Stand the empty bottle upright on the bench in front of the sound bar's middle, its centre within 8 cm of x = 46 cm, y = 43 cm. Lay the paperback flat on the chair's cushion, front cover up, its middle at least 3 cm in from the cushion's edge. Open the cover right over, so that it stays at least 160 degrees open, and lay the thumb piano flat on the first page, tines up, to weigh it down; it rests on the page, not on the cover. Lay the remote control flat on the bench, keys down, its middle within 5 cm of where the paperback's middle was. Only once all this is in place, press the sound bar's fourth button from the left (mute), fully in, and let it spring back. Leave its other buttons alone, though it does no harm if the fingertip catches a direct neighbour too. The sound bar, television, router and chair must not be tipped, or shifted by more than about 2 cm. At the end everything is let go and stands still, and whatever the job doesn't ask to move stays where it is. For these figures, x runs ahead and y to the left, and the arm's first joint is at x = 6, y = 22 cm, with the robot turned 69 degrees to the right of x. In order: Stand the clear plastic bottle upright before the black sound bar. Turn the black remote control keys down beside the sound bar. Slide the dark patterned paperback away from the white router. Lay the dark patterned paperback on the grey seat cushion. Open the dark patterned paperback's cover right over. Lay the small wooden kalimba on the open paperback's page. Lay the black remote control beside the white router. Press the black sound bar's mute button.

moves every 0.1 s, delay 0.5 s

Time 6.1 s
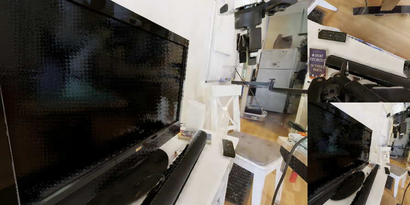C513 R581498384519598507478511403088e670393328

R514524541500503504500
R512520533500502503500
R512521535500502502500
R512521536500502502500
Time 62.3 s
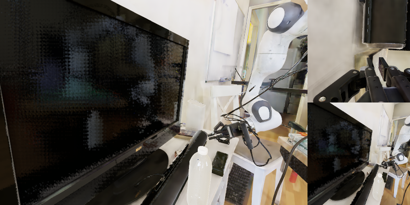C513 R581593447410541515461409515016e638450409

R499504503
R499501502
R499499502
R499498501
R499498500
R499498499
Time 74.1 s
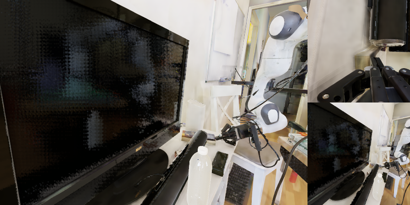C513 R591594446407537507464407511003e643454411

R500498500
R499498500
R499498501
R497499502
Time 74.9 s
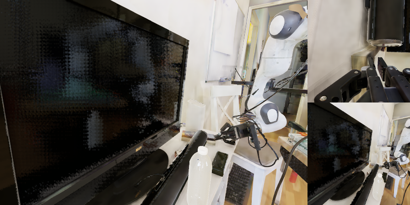C513 R590593446407536507465407511012e643454411

R498501502499502497500
R500502502498502497500
R501502502498502497500
R501502502498502497500
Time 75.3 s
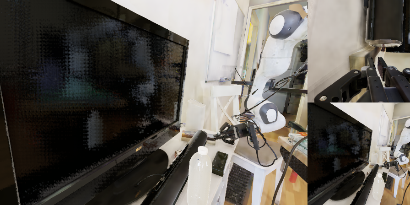C513 R588592446407535506466407510012e643454411

R501502502498502497500
R500502501498502497500
R500501500498501498500
hold
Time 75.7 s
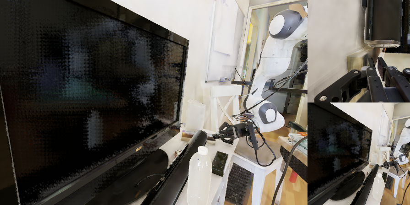C513 R588592447407535507465407510012e642454410

hold
hold
R502499498
R502499498
R502499498
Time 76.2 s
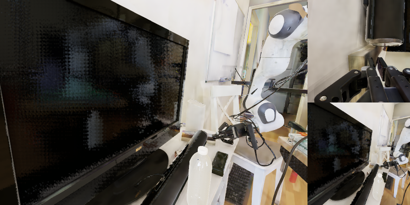C513 R587593447407537507464407512012e642453410

R502500498
R502501498
R502502499500500500488
R502502499500500500488
R501502500501500500490
R501502500501500500491
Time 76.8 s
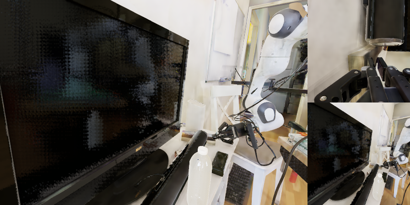C513 R588593447408537507464408512012e642453410

R501502500501500500491
R501502500501499500491
hold
hold
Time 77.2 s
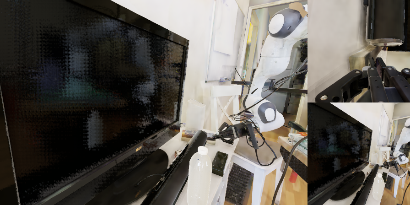C513 R588593447408538508463408513009e642453410

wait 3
R502501500502499501491
R503501500503499503491
R503501500504498504491
R504500500505498506491
R504500499505498507491
R505500499506498508491
R507499499505498508491
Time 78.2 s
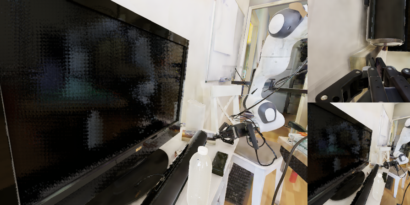C513 R588593447408538508463408511009e642453410

R510499499504498508491
R513498499503498508492
R515498499502499507492
R516498498501499506492
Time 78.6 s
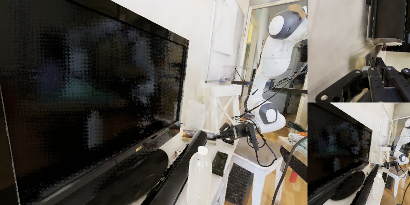C513 R589593447406534508466406506008e643455411

R516498499501499505492
R516498499501499504493
R517499499500499503493
R522499498500498503493
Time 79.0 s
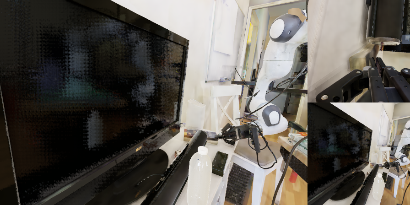C513 R592593447405530508470405503008e645456411

R527500497500498503493
R533500496500498502493
R536501496500498502493
R539501496500497502493
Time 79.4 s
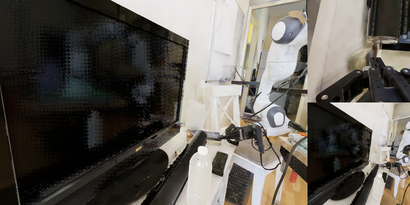C513 R597592446405529508471404503007e648457412

R540501496500496502493
R529501498500497502493
R526502498500497502493
R523502498499497501493
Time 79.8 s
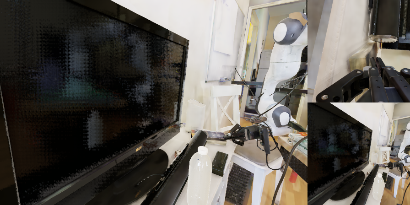C513 R607592445405530506470405502007e652457412

R522502497499497501493
R518502498
R517502498
R515503498
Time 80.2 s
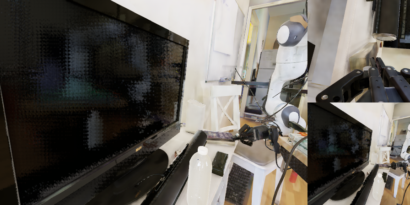C513 R616592444405531504469405501007e655458412

R514503498499498502493
R514503498
R514503498
R514503498
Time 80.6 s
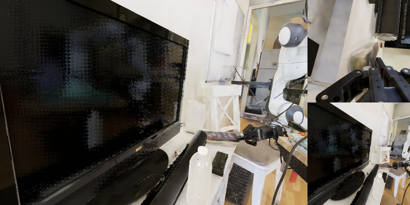C513 R621592444405532503468405500007e657458412

R514503498
R511503498
R508503499
R506503499
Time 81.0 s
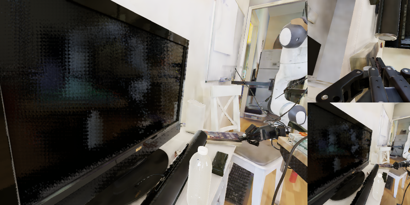C513 R624592444405532502468405499007e658458411

R505503499
R504503499
R504502499
R504502499
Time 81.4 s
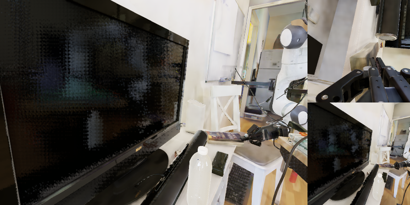C513 R626592443405532502468405500007e659459411

R503502499
hold
hold
R498500501
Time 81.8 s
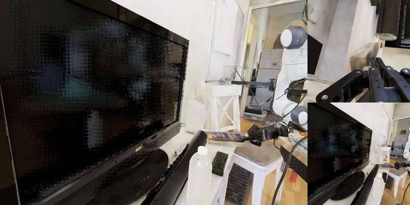C513 R627592443405531501469405499007e660460411

R498500501
R498500501
R498500500
R498500500
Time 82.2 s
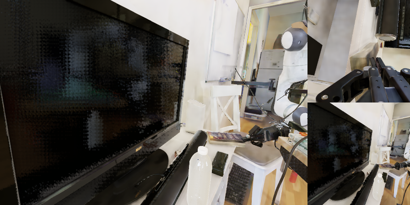C513 R628593443405530501470405500007e661461412

R498500500
R498500500
R498500500
R496500500500499499514
R495500501500499499508
R501500500500499500508
R509501500
R515502500500501501500
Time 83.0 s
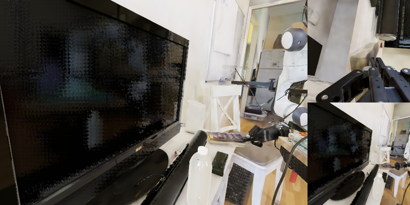C513 R628593443405530501470405500007e661461412

R521502500
R521507504500507503523
R518511508500511504523
R514515512500514505540
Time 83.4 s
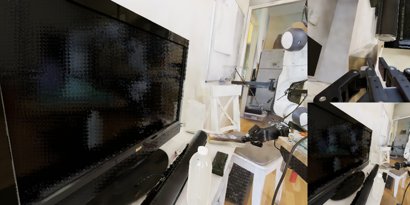C513 R628593443405530500470405500015e661461411

R509517516501516506530
R499513517502514506529
R492508517502511505519
R485503515503507504511
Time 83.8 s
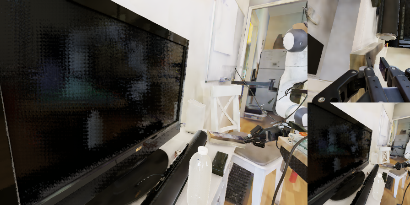C513 R633595443405530504470405502032e664464411

R480500514503505502500
R478498513503503501500
R477500512503503500500
R484500509502502499460
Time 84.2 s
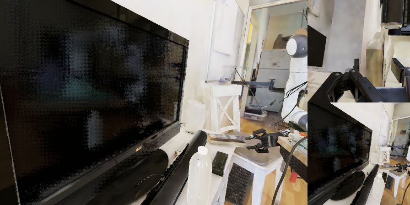C513 R633600445405526515475403506065e667468411

R491500506502502498460
R497500505502502498460
R500499505502503499460
R501498505502503499460
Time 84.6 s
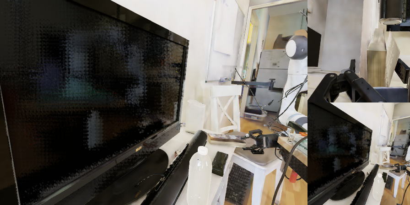C513 R627600447404523517477403506066e667470411

R501500504502503498463
R501500504501503498463
R501500502501502498464
R501500502
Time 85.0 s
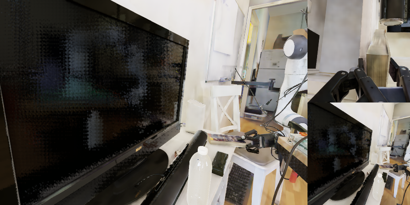C513 R624600448404523516478403506036e665470412

R501500502
R502500502
R502500501
R503487500500500504490
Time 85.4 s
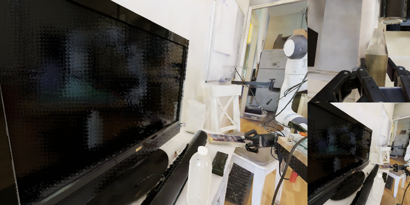C513 R624600449404523518477403504036e665470412

R504475499501500509490
R505464499502500514490
R505453498503500519490
R504459496502499517466
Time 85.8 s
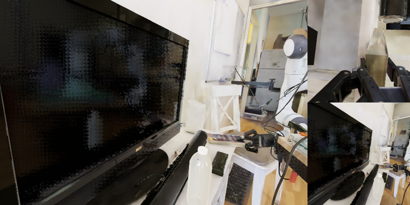C513 R624600449405523519477403504036e665469412

R503469494501498513470
R500475493501497511472
R497476493501497510472
R495476493501497510472
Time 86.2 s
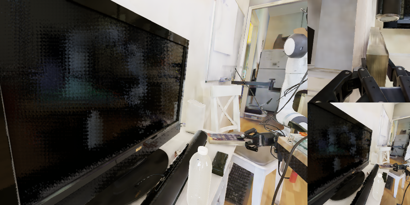C513 R625595451404517521483401503029e666469411

R497479495501497509490
R498483498501499507490
R499488501501499505490
R499494502
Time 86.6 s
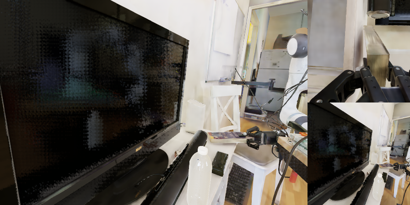C513 R626593450403514521486401502028e669468411

R499498502
R498501502
R499502501
R499502500
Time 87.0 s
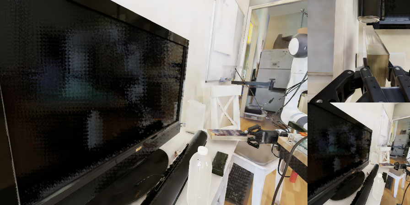C513 R626588449402507520493400502028e670468410

R500503499
R500503499
R500503499
R500503499
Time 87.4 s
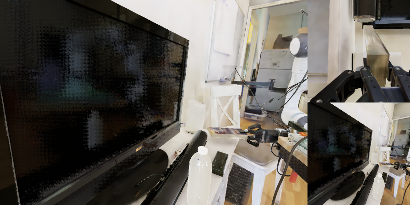C513 R626587449402506519494400501028e671468410

R500503499
R500503499
R511502510497503500490
R522501520495506501490
R527500525494507502490
R533501532495511502490
R536502536495514501490
R537503539494517501490
R528503530495513501490
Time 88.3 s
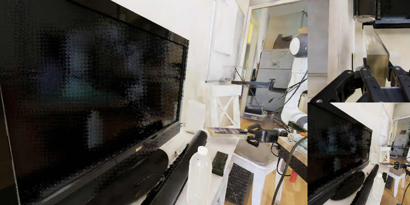C513 R628587451402507520494400505028e672469410

R527507531496516498490
R528511535497519495490
R523511531497518495490
R524511533497520494490
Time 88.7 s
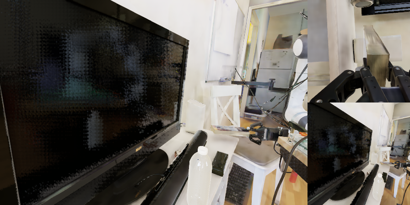C513 R636587459405507529496401510028e675469409

R527510535497523493490
R522507528497519494490
R524506528497521493490
R527506530497523492490
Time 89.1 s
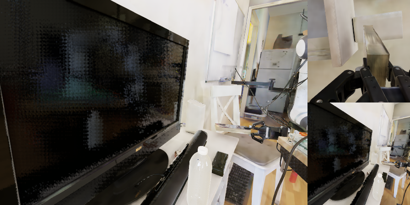C513 R644589469411511544495401514028e677470408

R522503524497520493490
R524508520497520493490
R528515519496522492490
R525515513497519492490
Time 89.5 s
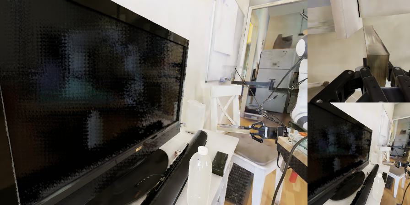C513 R651593479421516559493402517028e677469408

R526522509497519492490
R528529506496519492490
R529534505496519492490
R530540504495519492490
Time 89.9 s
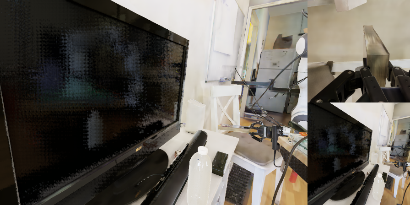C513 R657596487434521572491403521028e676469409

R530541505496519493490
R529540506496517493490
R523532505497514494490
R519529504497511494490
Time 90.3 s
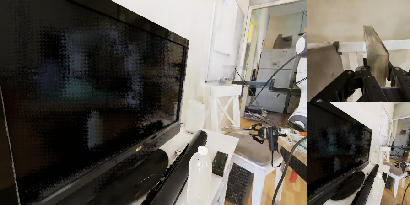C513 R663601490446526580490404525028e676470409

R515526504497509495490
R513525503497507495490
R512522502498506495490
R510521501498505496490
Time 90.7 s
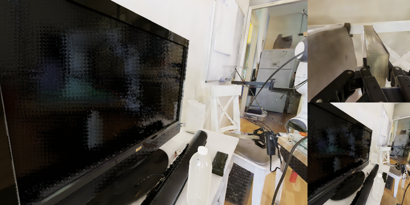C513 R670612492461531587491405530028e677476408

R508520500498504496490
R507519499498504496490
R507519499498504496490
R506519499498504496490
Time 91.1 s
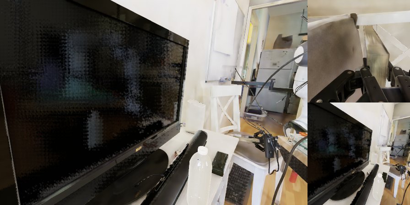C513 R673616493465532588491405531028e677480408

R506516499498503496490
R506513500498503496490
R506511500498503496490
R506509499497503496490
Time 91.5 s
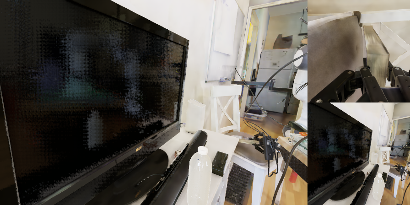C513 R673619493466532588491405531028e677483408

R506509499497503496490
R505508498497503497490
R504506499498503497490
R503504499
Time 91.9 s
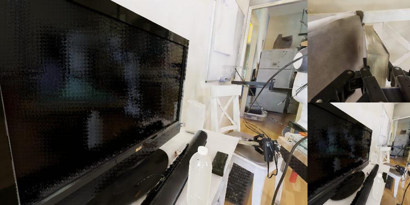C513 R673621493466532589491405530028e676485408

R502502499
R501501499
hold
hold
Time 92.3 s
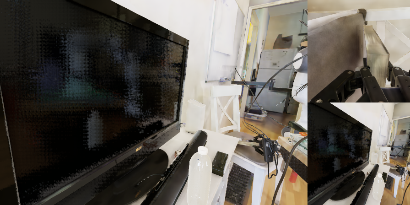C513 R674622493468534588489406532028e677486408

hold
R500500500500500500518
R500500500500500500518
R500500500500500500518
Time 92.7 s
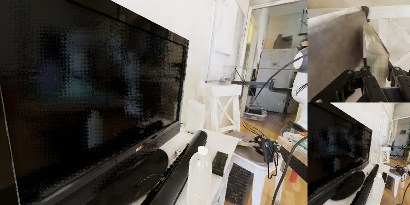C513 R675623493470535589489406533028e677486407

R500500499500500500511
hold
hold
hold
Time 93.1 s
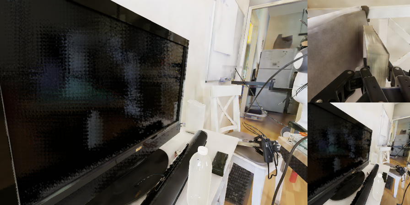C513 R675623493470535589489406533035e677486407

hold
hold
hold
hold
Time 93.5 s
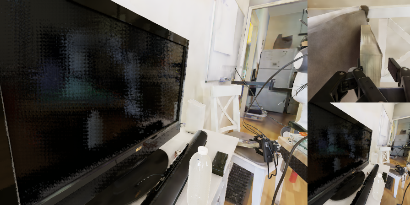C513 R675623493470535589489406533046e677486407

hold
R499507497497500499500
R498513496493499498500
R498517496491499498500
R497517497490499497500
R498515499491499498500
R499513499491500498500
R501509497493500499500
R503506495494500500500
R505503492495500500500
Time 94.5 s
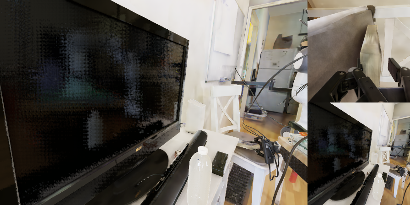C513 R675627490471541587486409539046e676486408

R507502489495500500500
R507500485495500500500
R507499482494500500500
R507495478491500499500
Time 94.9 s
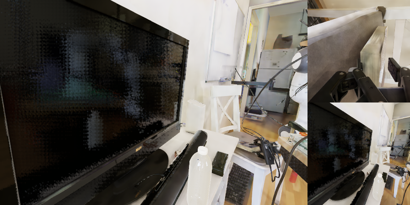C513 R675630489472546584484411544046e675486408

R508493476489500499500
R506492479490500499500
R500491481491500500470
R495491484492500500470
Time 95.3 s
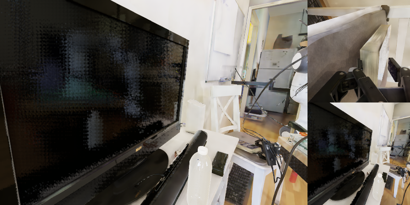C513 R677631486473549583483413546046e676484408

R493491486493500500474
R492491487493501500483
R492491488494501500493
R492491489494502500500
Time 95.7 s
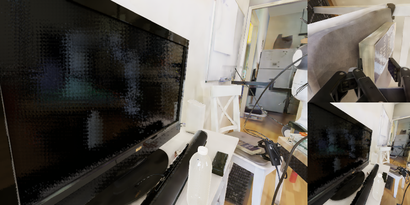C513 R679630482475554580482416551037e676481408

R494492490495501500500
R495493493496501499500
R497494495497501499500
R498494496497500499500
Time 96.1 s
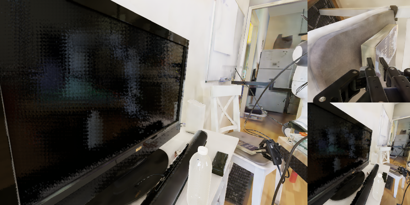C513 R678629479475557578482418554016e675478409

R498495497
R499495497
R499495498
R499496499
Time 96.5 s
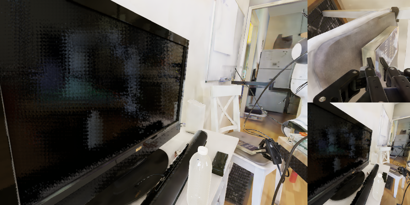C513 R677628477476558578483419556016e674476409

R500498499
hold
R501501499
R501502499
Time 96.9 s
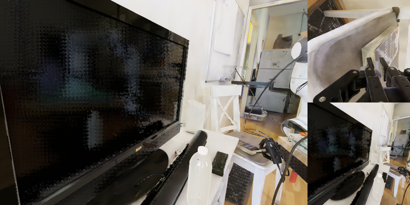C513 R676627477476560576482420557016e673474410

hold
hold
hold
hold
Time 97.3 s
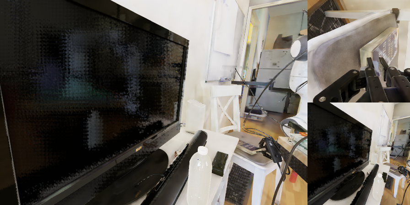C513 R676627476476561576481421558016e673473410

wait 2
R500504504503500502500
R501506507506500502500
R501507507506500502500
R502509508508500502500
